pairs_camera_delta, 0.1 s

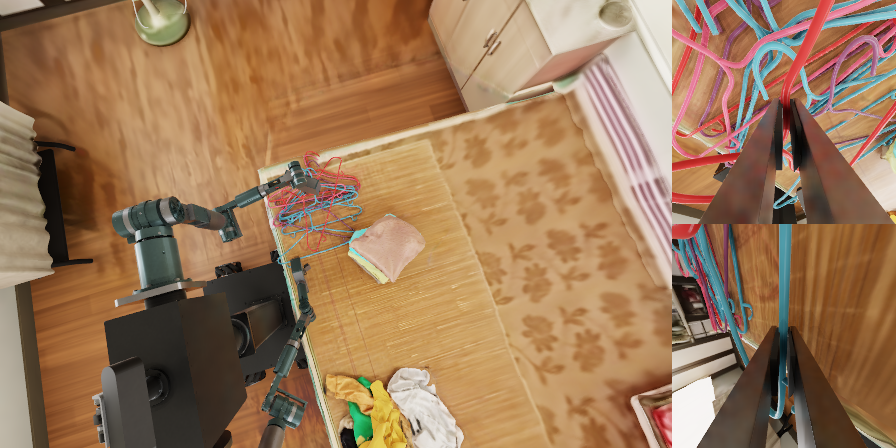R -187 171 1354, -22 -57 79, 16 78 61, 5. L -138 -152 1324, 7 23 97, 94 32 -14, 5. Camera 1401, 0 -17 -99

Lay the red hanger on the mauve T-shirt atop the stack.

R: position x=+0 y=+0 z=+0 grip=-5 | L: position x=+18 y=-7 z=-44 rotation rx=-3.6 ry=+3.6 rz=-1.9 grip=-5
